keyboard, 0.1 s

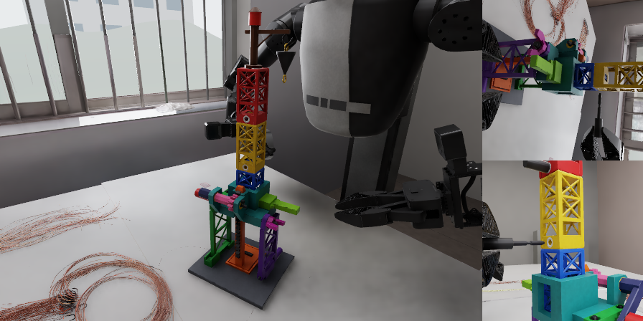R 69 229 628, 25 1 -97, -1 100 0, 13. L 200 301 480, -89 31 32, 34 0 94, 30. Camera 479, 0 38 93, 100 -1 0

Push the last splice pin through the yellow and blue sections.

R> a2 s1 x13
